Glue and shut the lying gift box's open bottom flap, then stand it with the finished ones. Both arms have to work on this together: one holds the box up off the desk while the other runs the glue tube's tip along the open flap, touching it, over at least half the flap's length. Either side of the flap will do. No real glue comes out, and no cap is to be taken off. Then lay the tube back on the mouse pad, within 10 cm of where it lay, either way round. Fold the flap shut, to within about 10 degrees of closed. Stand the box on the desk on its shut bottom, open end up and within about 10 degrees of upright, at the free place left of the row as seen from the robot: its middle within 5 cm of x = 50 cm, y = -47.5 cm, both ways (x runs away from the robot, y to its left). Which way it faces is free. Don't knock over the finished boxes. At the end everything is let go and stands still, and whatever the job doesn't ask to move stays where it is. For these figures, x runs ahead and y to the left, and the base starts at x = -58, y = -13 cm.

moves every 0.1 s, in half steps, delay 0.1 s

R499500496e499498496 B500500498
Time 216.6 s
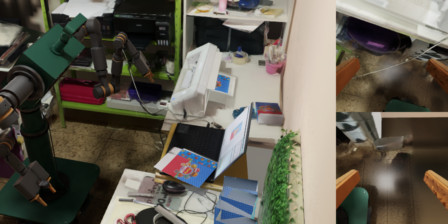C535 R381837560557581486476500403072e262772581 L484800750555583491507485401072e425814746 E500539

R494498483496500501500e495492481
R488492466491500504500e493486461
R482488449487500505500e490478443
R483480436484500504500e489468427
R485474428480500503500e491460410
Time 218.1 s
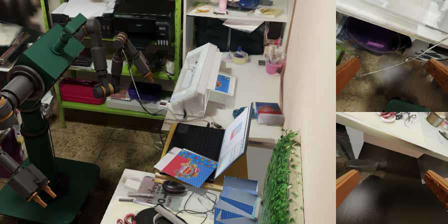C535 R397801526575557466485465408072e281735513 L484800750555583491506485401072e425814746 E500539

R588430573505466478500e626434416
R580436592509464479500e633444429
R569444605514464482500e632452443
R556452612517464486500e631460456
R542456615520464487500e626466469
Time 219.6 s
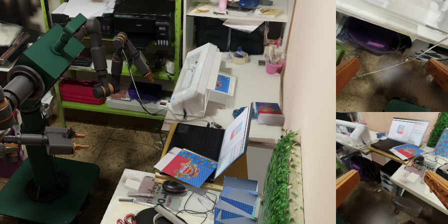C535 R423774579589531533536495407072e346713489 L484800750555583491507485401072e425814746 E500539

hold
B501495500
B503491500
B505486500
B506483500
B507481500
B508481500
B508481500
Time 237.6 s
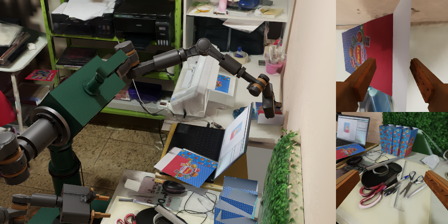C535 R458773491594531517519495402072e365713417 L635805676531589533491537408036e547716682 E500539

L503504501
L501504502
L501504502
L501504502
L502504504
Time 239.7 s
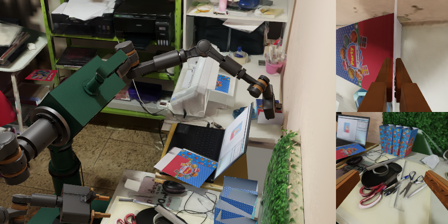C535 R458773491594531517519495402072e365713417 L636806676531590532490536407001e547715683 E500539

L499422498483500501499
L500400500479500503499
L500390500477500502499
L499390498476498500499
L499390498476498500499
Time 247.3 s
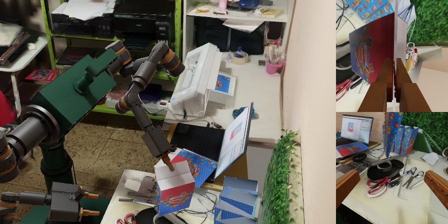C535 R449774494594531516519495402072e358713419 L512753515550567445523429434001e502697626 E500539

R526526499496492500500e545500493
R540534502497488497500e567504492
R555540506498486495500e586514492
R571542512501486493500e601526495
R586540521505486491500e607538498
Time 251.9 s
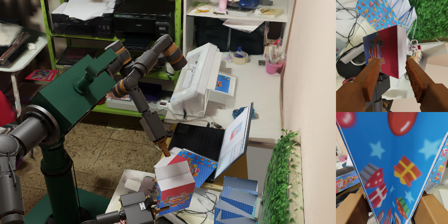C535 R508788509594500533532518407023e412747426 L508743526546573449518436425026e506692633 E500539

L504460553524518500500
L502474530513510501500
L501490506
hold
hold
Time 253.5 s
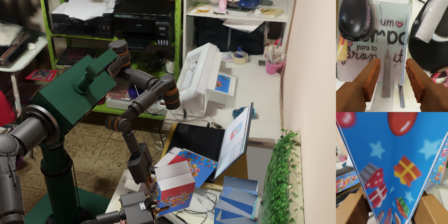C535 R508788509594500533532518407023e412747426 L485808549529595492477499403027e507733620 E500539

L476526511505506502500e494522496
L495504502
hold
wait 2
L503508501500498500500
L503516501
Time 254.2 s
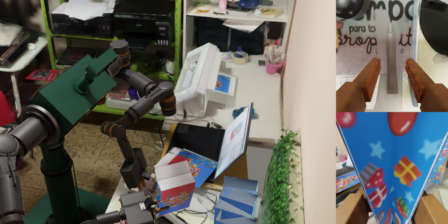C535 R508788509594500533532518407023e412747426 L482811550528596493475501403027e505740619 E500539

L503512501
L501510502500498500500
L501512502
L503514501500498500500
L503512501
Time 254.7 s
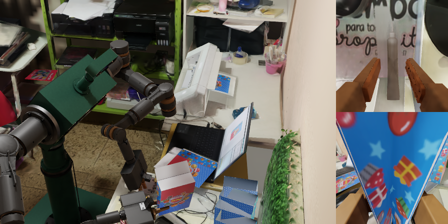C535 R508788509594500533532518407023e412747426 L483814550529596494476501403027e505741619 E500539

L501512502500498500500
L500510500
L500508500
L500506500
L500506500
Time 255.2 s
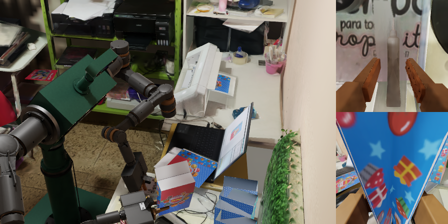C535 R508788509594500533532518407023e412747426 L483817550529596494477501403027e504743619 E500539

L500506500
L500506500
L500506500
L501506502
L501504502
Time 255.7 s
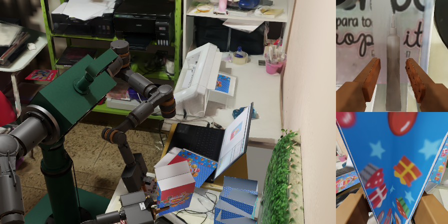C535 R508788509594500533532518407023e412747426 L483819550529596494477501403027e504744619 E500539

L500504500
L500504500
L500506500
L500506500
L500504500
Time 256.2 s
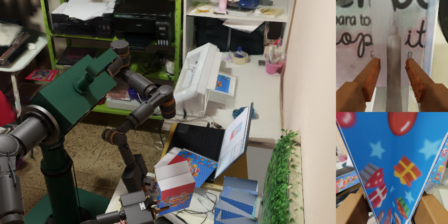C535 R508788509594500533532518407023e412747426 L483820550529596494477501403027e504744619 E500539

L500504500
L500504500
L500504500
hold
hold
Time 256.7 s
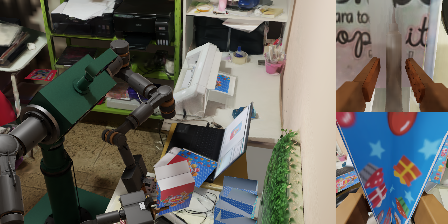C535 R508788509594500533532518407023e412747426 L483821550529596494477501403027e504745619 E500539

hold
hold
L500500500500498500473
L500500500500498500473
L500500500500500500481
L500500500500500500485
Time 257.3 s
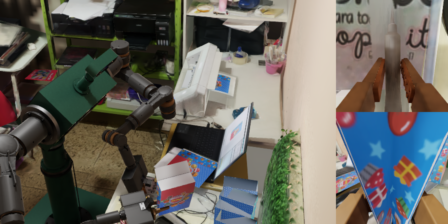C535 R508788509594500533532518407023e412747426 L483821550529596494478501403016e504745619 E500539

L500500500499500498485
L500500500500500500485
L500480500
L500458500
L507434501500506500490
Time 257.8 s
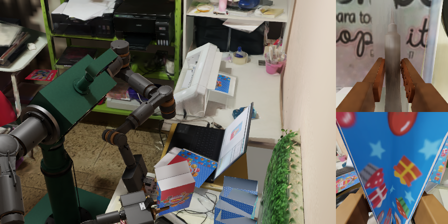C535 R508788509594500533532518407023e412747426 L483819550528596494478501402016e505744620 E500539

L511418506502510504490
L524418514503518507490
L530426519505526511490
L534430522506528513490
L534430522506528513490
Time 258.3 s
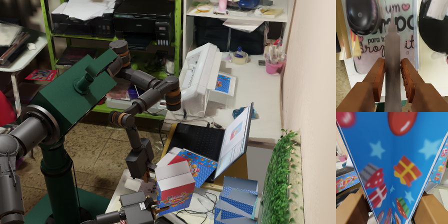C535 R508788509594500533532518407023e412747426 L488800554521598494462502408011e511734624 E500539

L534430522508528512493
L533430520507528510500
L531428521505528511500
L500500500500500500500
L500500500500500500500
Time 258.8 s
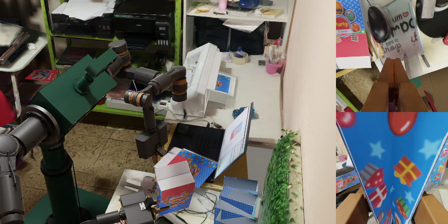C535 R508788510594500533533518407023e412747426 L495784559510599496441503419000e517727631 E500539

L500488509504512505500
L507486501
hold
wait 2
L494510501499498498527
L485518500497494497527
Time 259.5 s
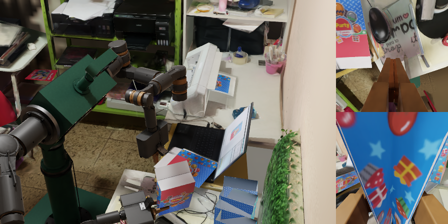C535 R508788509594500533533518407023e412747426 L495783560509600497440503420003e518727632 E500539

L483522501496494495520
L487516501498498496509
L487516501498498496500
L485518500498494496500
L483520501498494496500
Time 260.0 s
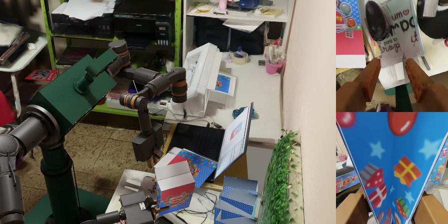C535 R508788509594500533533518407023e412747426 L492788560513599495443503418026e517729631 E500539

L483522501497494497500
L481522502497496497500
L481522502498496495500
L485518500498496496500
L487518499498496496500
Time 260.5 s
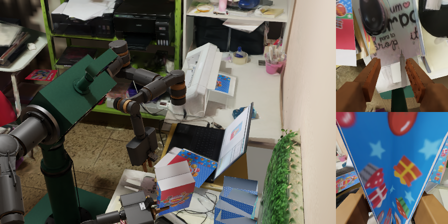C535 R508788509594500533533518407023e412747426 L486794560517598493448503415026e516732629 E500539

L485520500498494496500
L481522502497494497500
L481522502496496495500
L483520501498496496500
L483518501498496496500
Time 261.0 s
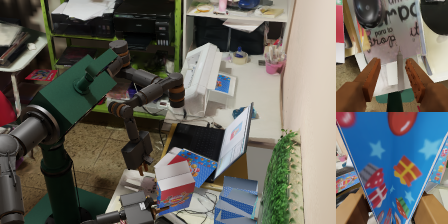C535 R508788509594500533533518407023e412747426 L483798560520597491452502412026e515734628 E500539

L485518500498496496500
L492512501
L494510501499498498500
L491512500497496497500
L489512500
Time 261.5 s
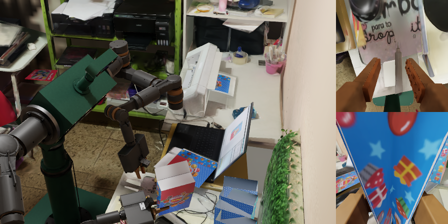C535 R508788509594500533533518407023e412747426 L480802560523597490455502411026e513735626 E500539

L489510500499498498500
L491510500
L492510501499498498500
L494508501
L494506501499498498500
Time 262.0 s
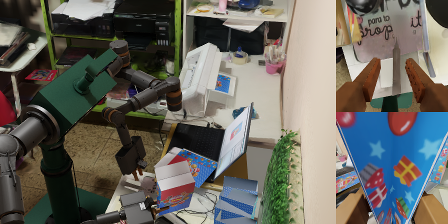C535 R508788509594500533533518407023e412747426 L477805560525596490457501410026e511737625 E500539

L494506501
L494506501499498498500
L496506500
L496506500
L498504501500498500500
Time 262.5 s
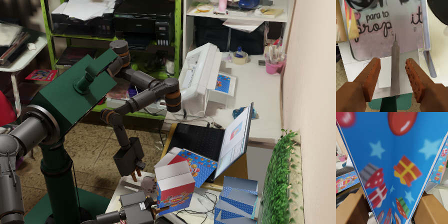C535 R508788509594500533533518407023e412747426 L476807560526596489459501409026e510738624 E500539

L498502501
L497504499
L496504500497500499500
L496504500
L498504501499498498500
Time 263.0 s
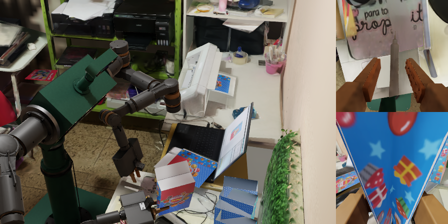C535 R508788509594500533533518407023e412747426 L475808560527596489459500409026e510738623 E500539

L498504501
L496502500
L496502500
L497504499
L498504501
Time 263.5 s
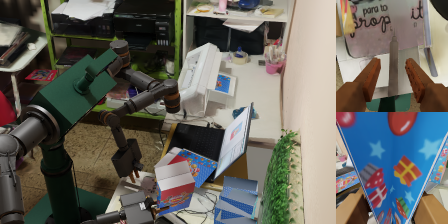C535 R508788509594500533533518407023e412747426 L474808560527596489460500408026e509739623 E500539

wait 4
L500502500
L499504498
L502504499
L502504499
L502504499
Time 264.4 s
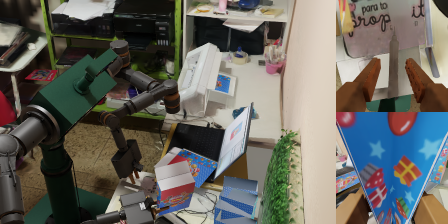C535 R508788509594500533533518407023e412747426 L474810560527596489460501408026e509739623 E500539

L501504497
L500506500
L500506500
L502504499
L501504497
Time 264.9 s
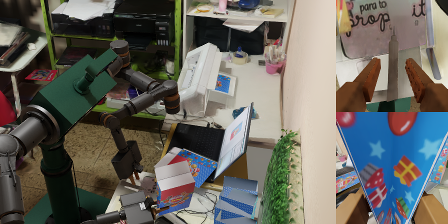C535 R508788509594500533533518407023e412747426 L474811560527596489460500408026e509740623 E500539

L499506498
L500504500
L502504499
L502504499
L502506499
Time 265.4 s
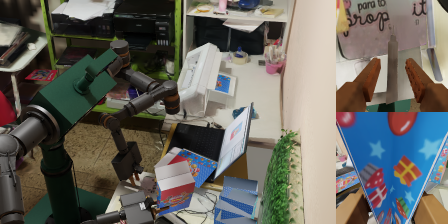C535 R508788509594500533533518407023e412747426 L474812560527596489460500408026e509740623 E500539

L500506500499502498500
L500504500
L500504500
L502504499
L500504500
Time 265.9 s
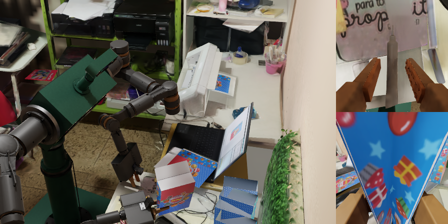C535 R508788509594500533533518407023e412747426 L474813560528595488460500409026e509741623 E500539

L500504500
L500506500
L500506500
L500506500
L500504500
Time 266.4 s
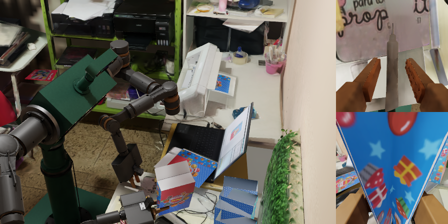C535 R508788509594500533533518407023e412747426 L474814560528595488459500409026e509742623 E500539

L500504500
L499504498
L502504499
L500506500
L500506500
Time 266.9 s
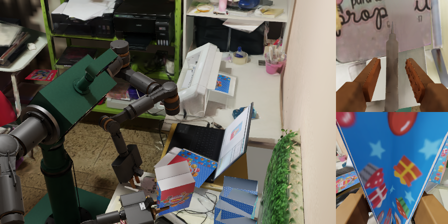C535 R508788509594500533533518407023e412747426 L474816559528595488459500409026e509742623 E500539

L500504500
L500504500
L500506500
L500506500
L500506500
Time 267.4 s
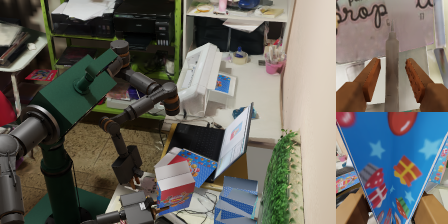C535 R508788509594500533533518407023e412747426 L474817559528595488459500409026e509743623 E500539

L500504500
L500504500
L500504500
L498506501
L500506500
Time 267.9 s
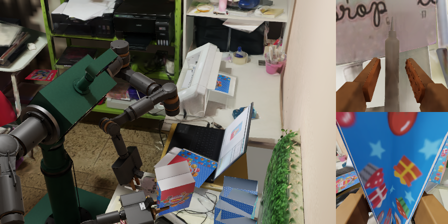C535 R508788509594500533533518407023e412747426 L474818559528595488459501409026e509743623 E500539

L500504500
L500504500
L500504500
L500504500
L500506500
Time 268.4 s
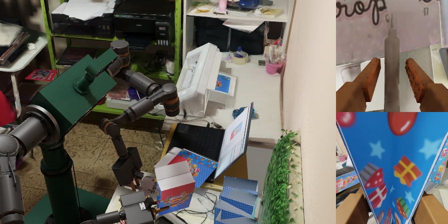C535 R508788509594500533533518407023e412747426 L474819559528595488459501409026e508744623 E500539

L500500500
L500500500
L500500500
L500498500
L500496500
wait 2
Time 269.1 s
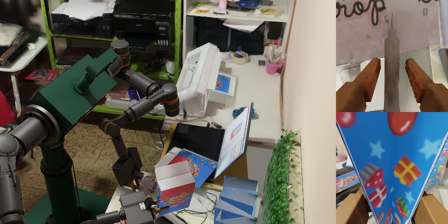C535 R508788509594500533533518407023e412747426 L474819559528595488459500409026e508744623 E500539

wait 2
L500498500500500500473
L500498500500500500473
L500500500500500500482
L500500500500500500485
L500498500500500500485
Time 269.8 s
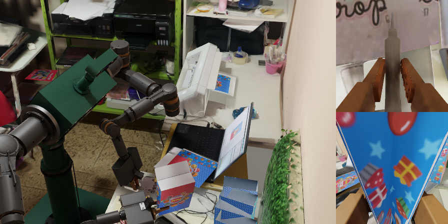C535 R508788509594500533533518407023e412747426 L474819559528595488459501409015e509743623 E500539

L500498500500500500485
L500480500
L500458500
L511430500501504502490
L522412501504510505490
L540412502507518510490
L556418503508522514490
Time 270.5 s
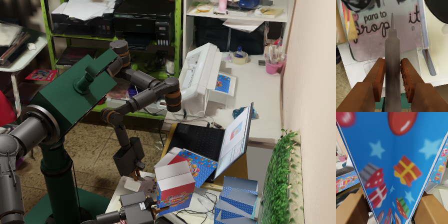C535 R508788509594500533533518407023e412747426 L477804560524597489453502412015e511736625 E500539

L562420505508522514490
L559418504508522514490
L560418506509522516490
L560420506509522516490
L559420504510522513490
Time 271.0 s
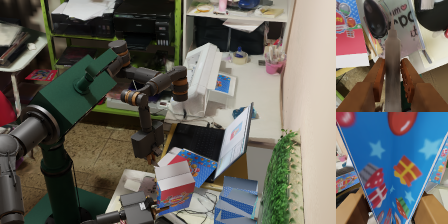C535 R508788509594500533533518407023e412747426 L494781562507600496433502426015e519726633 E500539

L557420505510522513490
L531452501504512509490
L508486499
hold
hold
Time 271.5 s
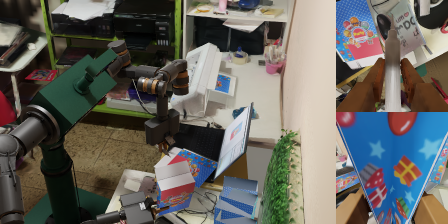C535 R508788509594500533533518407023e412746427 L502770563501600500426501433015e519720634 E500539

hold
R500500500466500489490
R500500500433502477490
R501498502425502474490
R501498502425500474490
R500498500425500474490
R500498500425500474490
